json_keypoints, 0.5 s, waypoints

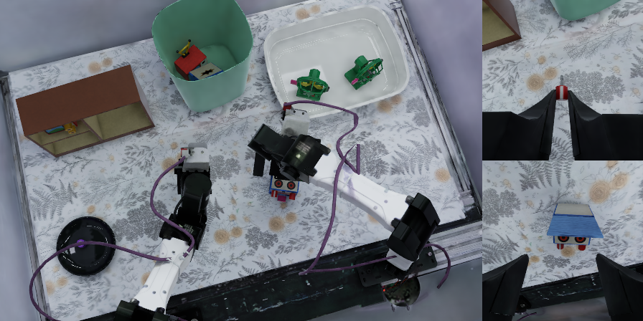R 287 -79 158, 30 -8 -95, -38 -92 -5, 91. L 363 126 121, 85 -16 -51, -24 -97 -9, 14. Camera 57 88 1387, 22 -6 -97, -27 -96 0
{"right": {"points": [251.0, -70.0, 272.4, 308.2, -27.8, 161.0, 266.0, -130.4, 155.7]}, "left": {"points": [261.7, 145.3, 181.3, 359.2, 109.2, 118.9, 367.4, 142.1, 122.1]}}

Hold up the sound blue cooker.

{"right": {"points": [251.3, -76.1, 253.6, 302.4, -37.8, 137.6, 258.1, -140.7, 138.2]}, "left": {"points": [261.7, 145.3, 181.3, 360.9, 115.9, 119.6, 365.7, 135.3, 121.4]}}
